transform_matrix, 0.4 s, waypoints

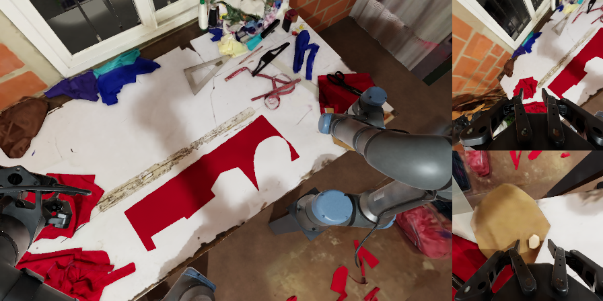R 219 -680 23, 1 0 -100, 15 99 0, 65. L 373 275 622, 59 1 -81, -60 -66 -45, 45. Camera 102 30 1112, 28 -19 -94, -56 -83 0
right matrix: -0.988 0.154 0.006 0.219 0.154 0.988 0.000 -0.680 -0.006 0.001 -1.000 0.023; gripper: 0.065
left matrix: 0.536 -0.604 0.589 0.373 -0.753 -0.658 0.011 0.275 0.381 -0.450 -0.808 0.622; gripper: 0.045

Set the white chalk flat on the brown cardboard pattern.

right matrix: -0.988 0.155 0.005 0.218 0.155 0.988 0.000 -0.680 -0.005 0.001 -1.000 0.020; gripper: 0.064
left matrix: 0.536 -0.605 0.589 0.373 -0.753 -0.657 0.010 0.275 0.381 -0.450 -0.808 0.622
